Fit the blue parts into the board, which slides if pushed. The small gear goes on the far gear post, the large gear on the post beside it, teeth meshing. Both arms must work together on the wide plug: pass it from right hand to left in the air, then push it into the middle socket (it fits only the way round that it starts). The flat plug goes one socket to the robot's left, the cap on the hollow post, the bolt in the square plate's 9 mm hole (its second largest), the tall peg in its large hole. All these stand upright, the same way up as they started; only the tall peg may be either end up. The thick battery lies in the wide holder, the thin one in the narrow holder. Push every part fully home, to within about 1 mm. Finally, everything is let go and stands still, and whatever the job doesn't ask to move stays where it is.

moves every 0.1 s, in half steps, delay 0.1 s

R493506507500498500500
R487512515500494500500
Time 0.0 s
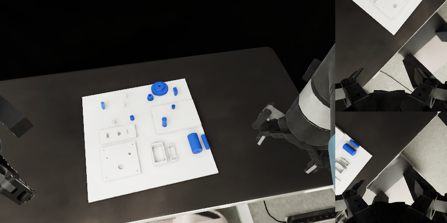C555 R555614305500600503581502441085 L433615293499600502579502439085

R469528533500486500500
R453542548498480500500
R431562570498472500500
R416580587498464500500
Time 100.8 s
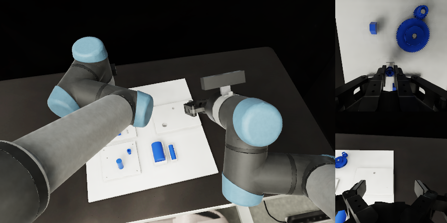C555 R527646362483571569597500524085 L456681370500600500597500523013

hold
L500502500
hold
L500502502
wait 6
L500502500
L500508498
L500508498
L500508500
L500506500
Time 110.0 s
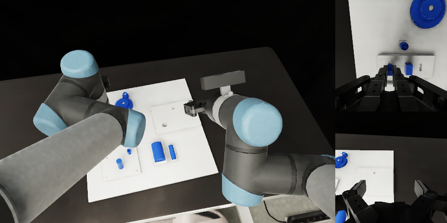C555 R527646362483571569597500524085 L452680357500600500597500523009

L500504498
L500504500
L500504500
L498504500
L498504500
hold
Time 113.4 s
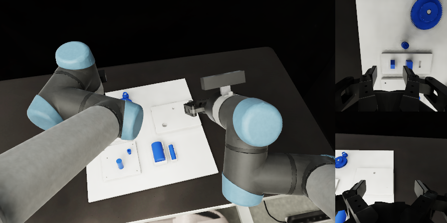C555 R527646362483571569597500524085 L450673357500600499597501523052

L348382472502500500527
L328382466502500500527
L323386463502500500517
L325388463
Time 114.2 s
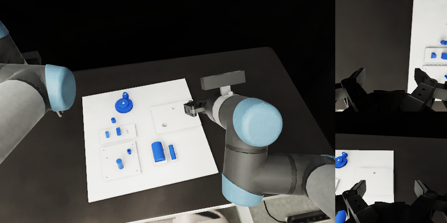C555 R527646362483571569597500524085 L415650350500600499597501523084

L475474490
L486482495
L494486497
L496488500
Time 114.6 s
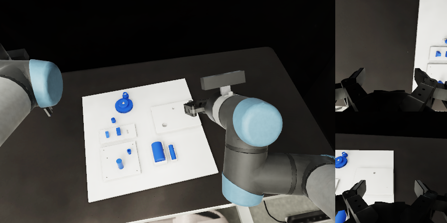C555 R527646362483571569597500524085 L411647348500600499597500523084

L498490500
L498492500
L500496502
hold
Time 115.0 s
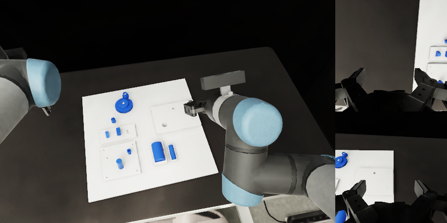C555 R527646362483571569597500524085 L410646348500600500597500523084

hold
hold
hold
hold
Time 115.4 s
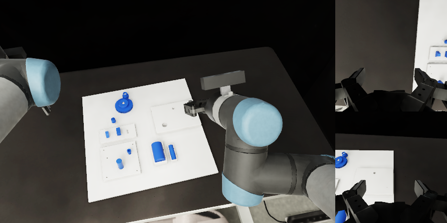C555 R527646362483571569597500524085 L410645348500600500597500523084

hold
hold
hold
hold
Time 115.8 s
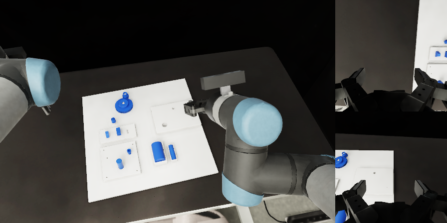C555 R527646362483571569597500524085 L410645348500600500597500523084

hold
hold
hold
hold
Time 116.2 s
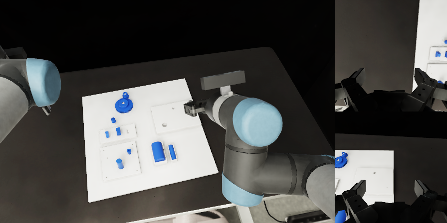C555 R527646362483571569597500524085 L410646348500600500597500523084

done
